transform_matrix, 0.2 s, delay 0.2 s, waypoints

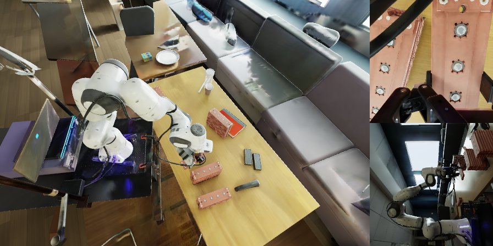R 483 -119 183, 1 -2 -100, -51 86 -2, 61. Camera 379 -481 1173, 6 53 -84, 100 -10 1
matrix: -0.857 -0.515 0.013 0.483 -0.515 0.857 -0.021 -0.119 0.000 -0.024 -1.000 0.183; gripper: 0.061

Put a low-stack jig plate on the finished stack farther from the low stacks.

matrix: -0.899 -0.439 -0.005 0.517 -0.439 0.899 0.002 -0.188 0.003 0.004 -1.000 0.189; gripper: 0.021
